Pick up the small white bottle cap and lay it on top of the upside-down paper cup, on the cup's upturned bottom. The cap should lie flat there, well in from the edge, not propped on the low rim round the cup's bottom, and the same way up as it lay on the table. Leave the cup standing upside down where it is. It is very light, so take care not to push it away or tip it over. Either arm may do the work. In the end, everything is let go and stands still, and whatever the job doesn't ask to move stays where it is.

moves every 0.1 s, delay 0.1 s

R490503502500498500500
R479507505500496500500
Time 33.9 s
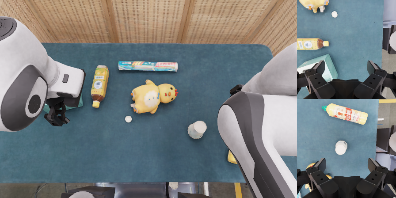C569 R561643289500600499496499400085e555557172 L437642299498600498491498400085e431556182

R461513509500493500500
R446520513500491500500
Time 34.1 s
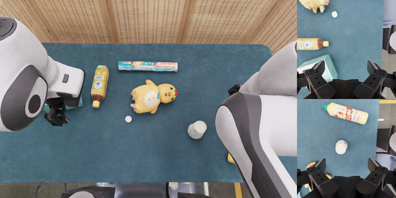C569 R558642290500600500499500400085e555557172 L437642299498600498491498400085e431556182

R433528516499489501493
R426535519498488501493
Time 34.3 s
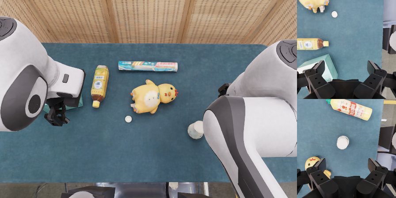C569 R549644292501600502505502400085e556556174 L437642299498600498491498400085e431556182

R423540520497487501487
R422542521497487501494
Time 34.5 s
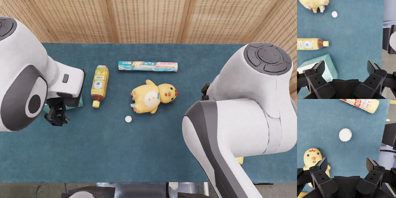C569 R538648294501600503513503401078e557554178 L437642299498600498491498400085e431556182

R422542522496488501489
R422542523496488501495
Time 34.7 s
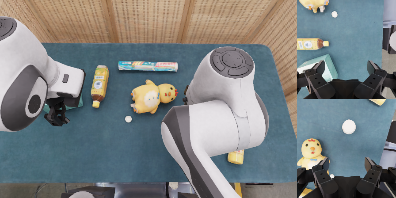C569 R527654296501600503521503402072e556552185 L437642299498600498491498400085e431556182

R422543524496488501489
R422546524496488501494
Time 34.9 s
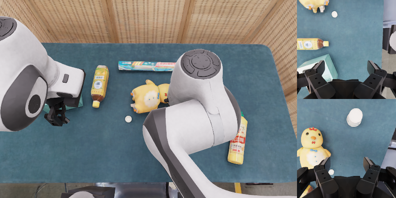C569 R516659299501600503528503404067e554550194 L437642299498600498491498400085e431556182

R423550523496488501489
R425553523496487501495
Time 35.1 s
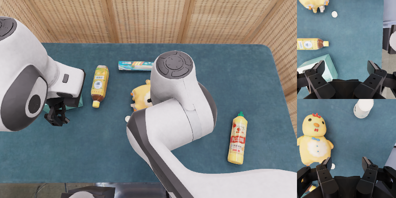C569 R505664301500600503534502406061e552549204 L437642299498600498491498400085e431556182

R430559522497487500489
R433563522497487500495
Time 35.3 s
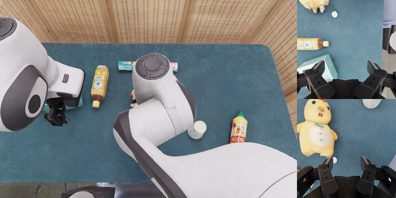C569 R495671304500600502541502409057e549549214 L437642299498600498491498400085e431556182

R442564519497488500494
R450564517497489500500
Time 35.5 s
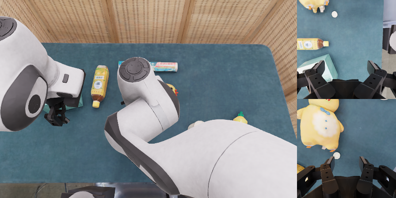C569 R486679306500600502547502412051e545551225 L437642299498600498491498400085e431556182

R462558514498492500500
R471552512499495500500
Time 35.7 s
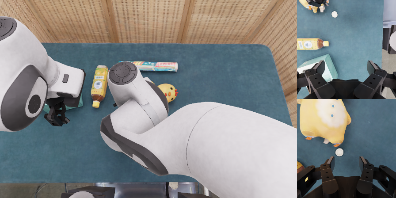C569 R481687307500600501552501415051e542554235 L437642299498600498491498400085e431556182

R481541509
R488531507
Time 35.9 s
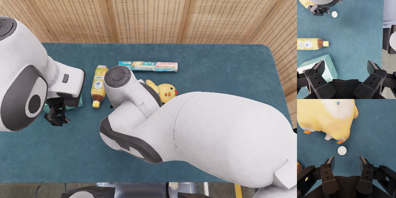C569 R477694308500600500554500416051e540557241 L437642299498600498491498400085e431556182

R493520506
R495512506
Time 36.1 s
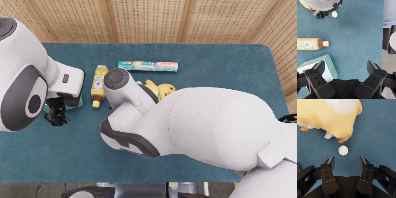C569 R477696308499600500554500416051e540559244 L437642299498600498491498400085e431556182

R496508505
R496507504
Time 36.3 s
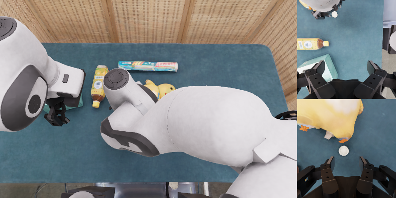C569 R476697309499600500554500416051e539559244 L437642299498600498491498400085e431556182

R497508504
R497508503
